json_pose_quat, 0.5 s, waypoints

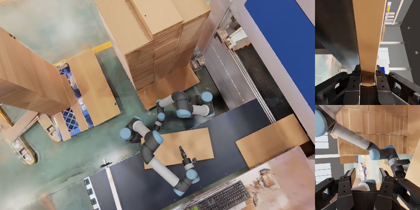R 341 -30 309, -94 4 -33, 33 0 -94, 44. L 144 -238 9, 65 -76 0, -1 -1 100, 18. Camera 196 -194 1941, -18 8 -98, 42 91 0
{"right": {"position": [0.341, -0.030, 0.309], "rotation": [0.422, -0.584, -0.569, 0.397], "gripper": 0.044}, "left": {"position": [0.144, -0.238, 0.009], "rotation": [0.660, 0.666, 0.242, 0.249], "gripper": 0.018}}

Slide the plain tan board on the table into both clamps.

{"right": {"position": [0.341, -0.030, 0.308], "rotation": [0.421, -0.584, -0.569, 0.397], "gripper": 0.045}, "left": {"position": [0.160, -0.262, 0.012], "rotation": [0.658, 0.659, 0.255, 0.260], "gripper": 0.000}}
